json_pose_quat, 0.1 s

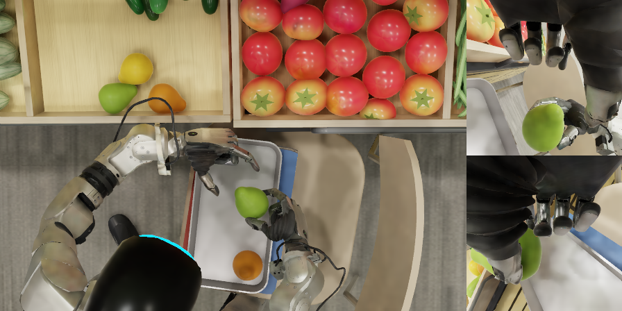R 172 -76 304, -24 87 -43, -83 4 56, 51, tips -11 -78 142, -11 -143 139, 5 -90 98, 16 -92 90, 31 -98 80. L 216 -14 364, -58 -77 -27, 81 -59 -5, 68, tips -24 65 139, -23 152 133, -3 95 93, 11 99 86, 25 101 78. Camera 359 -71 1457, -10 7 -99, 39 -92 -10
{"right": {"position": [0.172, -0.076, 0.304], "rotation": [0.166, -0.471, 0.703, 0.506], "gripper": 0.051, "thumb": [-0.011, -0.078, 0.142], "index": [-0.011, -0.143, 0.139], "middle": [0.005, -0.090, 0.098], "ring": [0.016, -0.092, 0.090], "little": [0.031, -0.098, 0.080]}, "left": {"position": [0.216, -0.014, 0.364], "rotation": [0.254, 0.704, 0.375, -0.547], "gripper": 0.068, "thumb": [-0.024, 0.065, 0.139], "index": [-0.023, 0.152, 0.133], "middle": [-0.003, 0.095, 0.093], "ring": [0.011, 0.099, 0.086], "little": [0.025, 0.101, 0.078]}}

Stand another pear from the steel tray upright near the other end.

{"right": {"position": [0.176, -0.078, 0.310], "rotation": [0.173, -0.464, 0.697, 0.520], "gripper": 0.044, "thumb": [-0.011, -0.078, 0.143]}, "left": {"position": [0.216, -0.014, 0.363], "gripper": 0.066}}
